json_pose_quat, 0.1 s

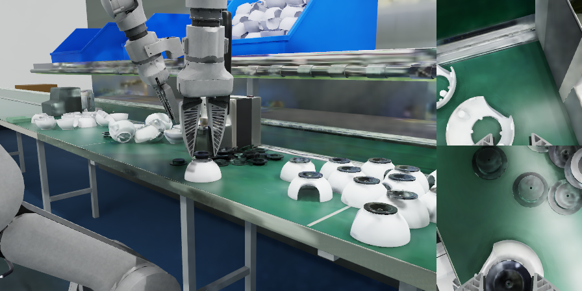R 418 -133 61, 8 16 -98, 91 -42 0, 38. L 573 173 87, 44 2 -90, -22 -97 -13, 27. Camera -73 -722 224, 66 73 -20, 74 -67 -1
{"right": {"position": [0.418, -0.133, 0.061], "rotation": [0.047, -0.839, -0.536, -0.075], "gripper": 0.038}, "left": {"position": [0.573, 0.173, 0.087], "rotation": [0.040, -0.966, 0.125, -0.225], "gripper": 0.027}}

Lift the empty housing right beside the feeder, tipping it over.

{"right": {"position": [0.418, -0.133, 0.060], "rotation": [0.046, -0.839, -0.536, -0.075], "gripper": 0.032}, "left": {"position": [0.580, 0.173, 0.069], "rotation": [0.041, -0.966, 0.126, -0.224], "gripper": 0.026}}
